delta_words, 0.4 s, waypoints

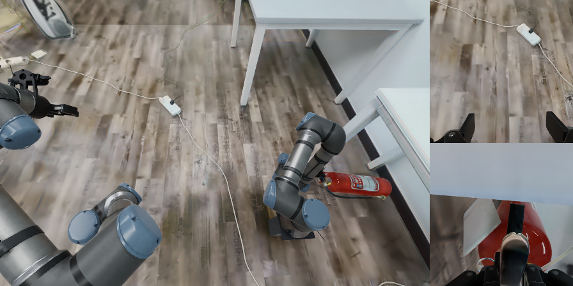R 751 1138 432, 91 31 -27, 32 -95 0, 25. L -550 562 449, -4 88 47, 100 1 5, 87. Camera 1277, 3 86 51, 100 -3 0

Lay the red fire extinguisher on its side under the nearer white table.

R right 15 down 35 away 1 tipaway 0 close 24
